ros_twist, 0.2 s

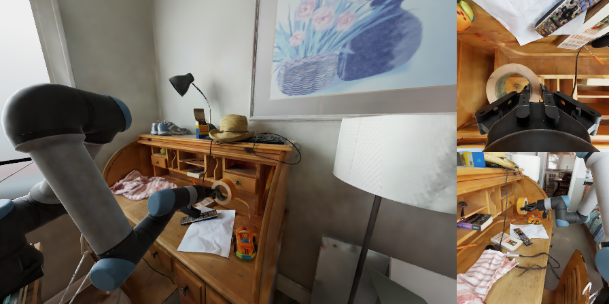R 563 -368 189, 96 -1 -29, 0 100 -1, 22. Camera 93 -732 509, 84 50 -21, 51 -86 0

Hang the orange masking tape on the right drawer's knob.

twist: {linear: {x: 0.034, y: -0.007, z: -0.006}, angular: {x: 0.02, y: 0.01, z: 0.02}}
gripper: {position: 0.000}
